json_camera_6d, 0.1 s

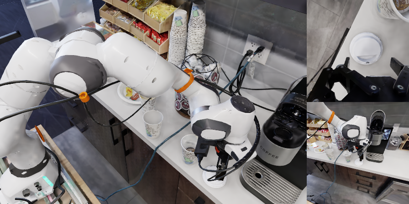R 248 252 895, 0 72 69, 32 -65 68, 88. Camera 863, 0 -72 -69
{"arm": {"position": [0.248, 0.252, 0.895], "rotation": [-0.946, -0.225, 0.233, 0.324, -0.653, 0.684], "gripper": 0.088}}

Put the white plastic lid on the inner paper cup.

{"arm": {"position": [0.244, 0.264, 0.907], "rotation": [-0.946, -0.225, 0.233, 0.324, -0.653, 0.685], "gripper": 0.088}}
